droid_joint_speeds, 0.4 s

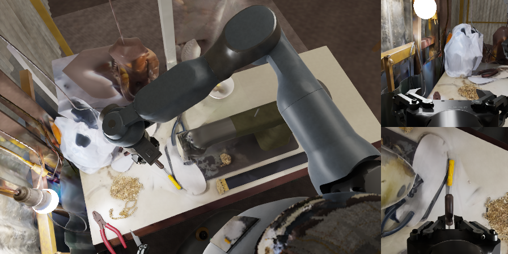R joints -144 -75 95 90 0 22 -70, 419 -20 69, -5 -10 -99, -7 99 -10, 16. L joints 125 -82 -37 -134 -9 -6 6, 292 221 112, 95 -11 -30, -12 -99 0, 103. Camera 142 62 939, 30 -27 -92, -67 -74 0

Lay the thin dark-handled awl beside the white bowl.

[0.07, 0.11, -0.12, -0.18, 0.09, 0.07, 0.08, 1.00, 0.00, 0.00, 0.00, 0.00, 0.00, 0.00, 0.00, 0.00]
